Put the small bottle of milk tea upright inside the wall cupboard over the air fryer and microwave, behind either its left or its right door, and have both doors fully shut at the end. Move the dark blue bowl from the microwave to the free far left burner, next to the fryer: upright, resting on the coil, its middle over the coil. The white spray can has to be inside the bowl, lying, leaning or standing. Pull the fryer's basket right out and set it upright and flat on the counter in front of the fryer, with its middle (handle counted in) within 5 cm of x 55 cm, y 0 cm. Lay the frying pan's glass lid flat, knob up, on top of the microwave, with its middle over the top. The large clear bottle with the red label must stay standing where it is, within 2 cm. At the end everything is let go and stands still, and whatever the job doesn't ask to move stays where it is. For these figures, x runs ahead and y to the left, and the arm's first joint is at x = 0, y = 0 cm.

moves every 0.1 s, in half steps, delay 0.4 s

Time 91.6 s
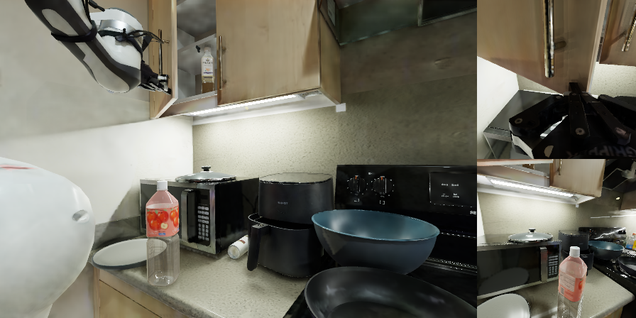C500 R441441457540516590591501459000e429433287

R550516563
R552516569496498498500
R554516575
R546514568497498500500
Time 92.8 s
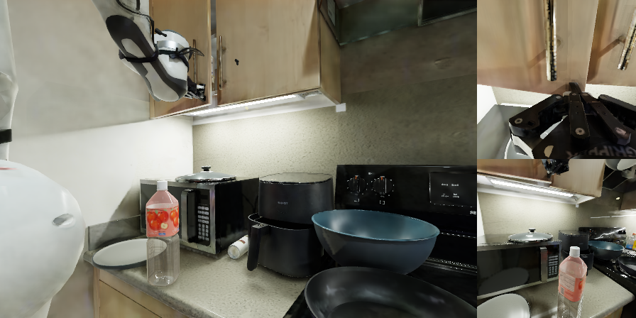C500 R469442478546516587588502453000e440433310

R505510530495496494500
R502510527495496494500
R501510526495496494500
R501510526496496495500
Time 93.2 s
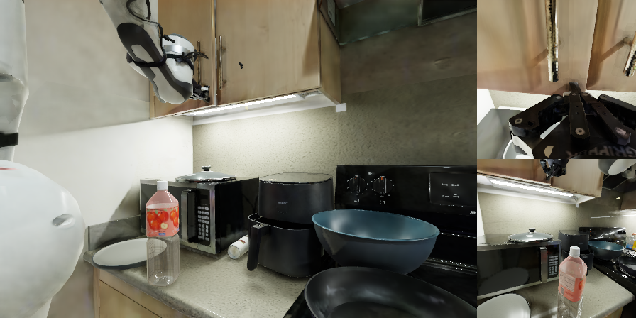C500 R472442482547516587588503452000e443434314

R500510524495496497500
R497510521495496497500
R495512515495496497500
R492512512495496497500
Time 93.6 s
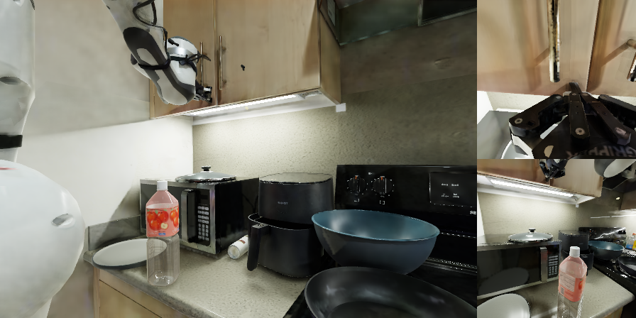C500 R474442485547516587588503452000e444435317

R491512511495496497500
R489512509495496497500
R489512509495496497500
R491512508495496497500
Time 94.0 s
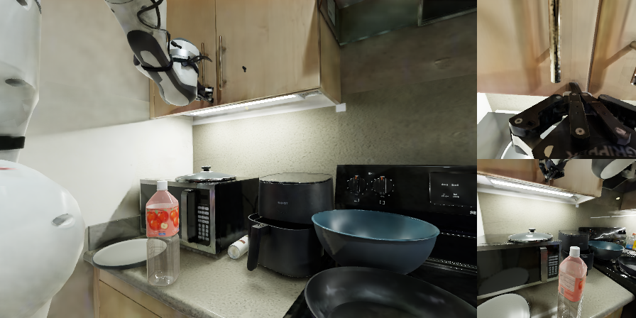C500 R475441486547516587587503452000e445435318

R491510505
R495506504
hold
hold
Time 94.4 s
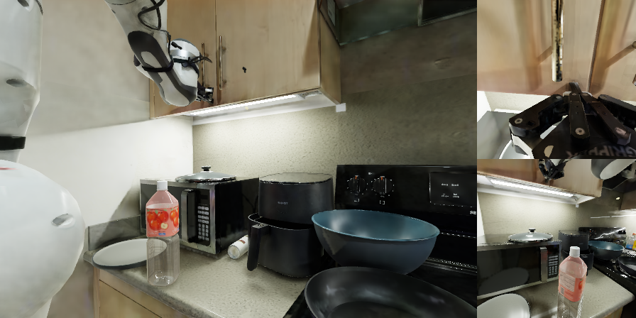C500 R474442487547516587588501452000e445435319

hold
R486496472501500502514
R474494446501500504506
R469494434
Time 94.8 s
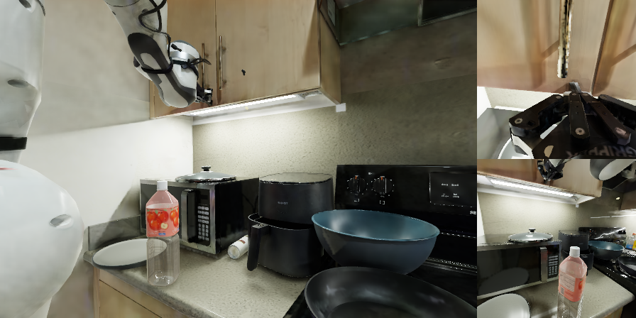C500 R474443487547517587588499453000e445435319

R482524425502510517504
R500556423502518530510
R519586430504524541517
R533600437505530546509
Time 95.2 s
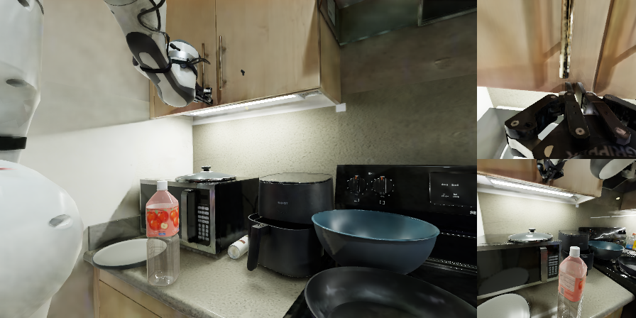C500 R472442487546517587589501453008e445435318

R529578448505524536508
R530576450506526534509
R532576448507528536509
R526562451507526529507
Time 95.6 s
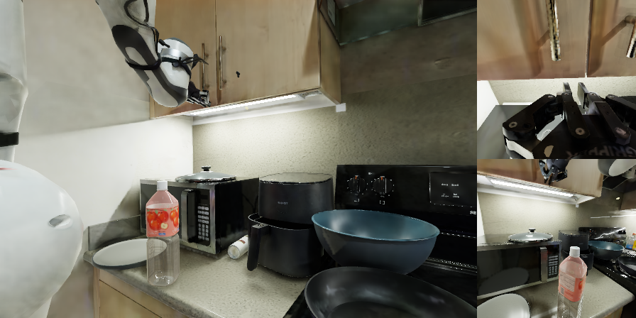C500 R471448481548523585585513449021e442434313

R529568448506528532508
R531572444507530536508
R526556448507526529508
R529562445508528530506
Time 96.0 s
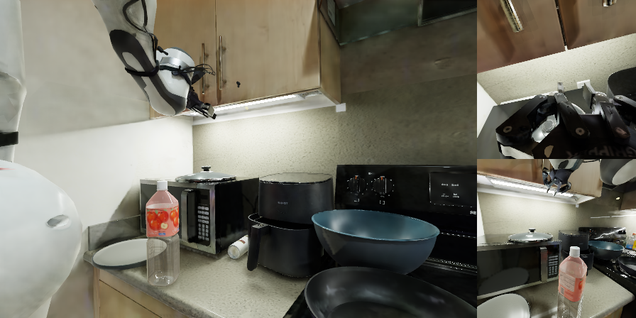C500 R475460478551530580576528441034e442434313

R534566441510532533506
R538576437512538538511
R541580435513540542505
R543576433514542541508
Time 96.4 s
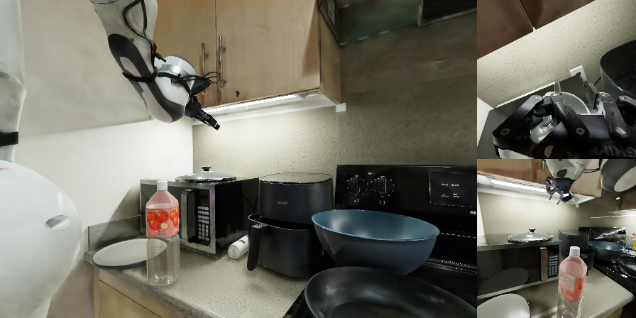C500 R479470475554537575563541434042e442434313

R543572433514542541500
R543568436516542539505
R541566438516542539500
R542560439516544539500
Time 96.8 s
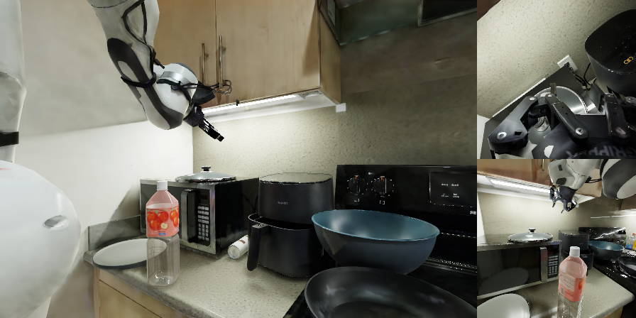C500 R483480470557545569544554428054e442434313

R542558442516544539500
R542554445517544538500
R542554448516544537500
R540556449516544537500
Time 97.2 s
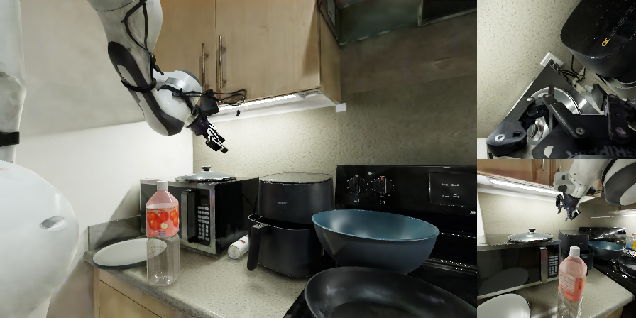C500 R489491465559553561518565426059e443434313

R540556449516546537500
R538556449517546535500
R536556447516546534500
R533556447516546534500
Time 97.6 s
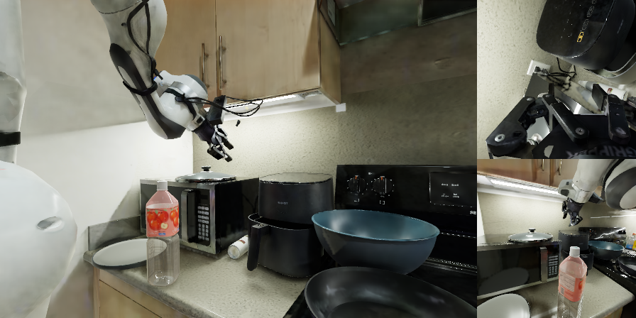C500 R495498460559560554490572431059e444434313

R531556447516548534500
R528554447515548532500
R526554445515548532500
R524552445515548532500
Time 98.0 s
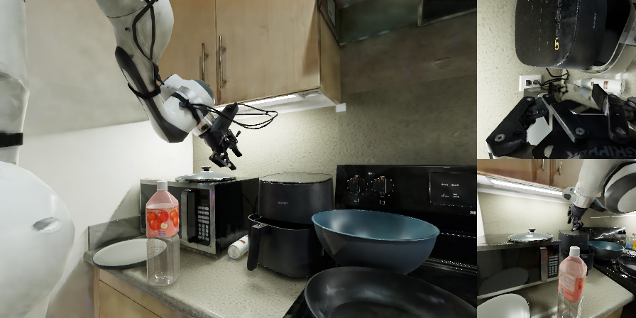C500 R500506456557567547463572442059e445434314

R522552443513548531500
R519552443513550531500
R516552446513550531500
R514552446513550531500
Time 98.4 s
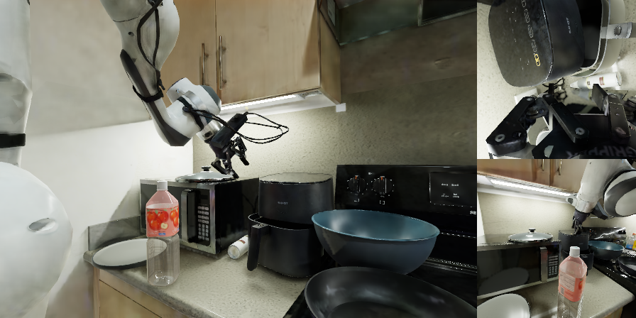C500 R504513451554574541440568458059e446434315

R514552446512550529500
R511550445512550529500
R510550444512550529500
R508548445511552528500
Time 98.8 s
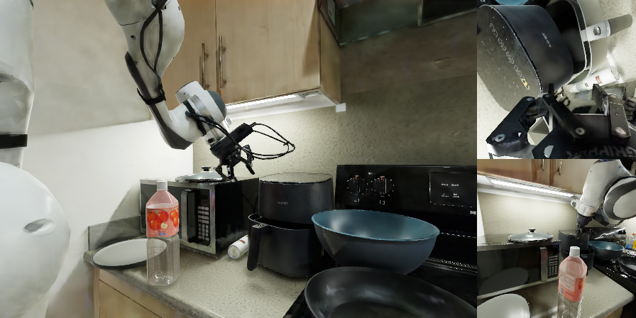C500 R507520447549579535422558478059e448434315

R505548445511552528500
R502548448511552528500
R501548446511552528500
R499546448510552526500
